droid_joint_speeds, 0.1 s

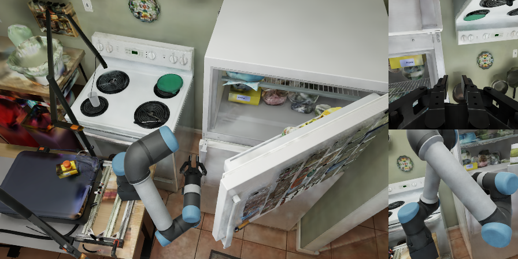R joints -238 -61 114 -238 52 188, 369 -52 306, 10 99 -6, -99 11 10, 22. Camera 326 -713 1481, 4 58 -81, 100 -6 0

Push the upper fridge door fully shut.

[-0.35, 0.19, -0.05, 0.26, -0.04, -0.06, 0.74]
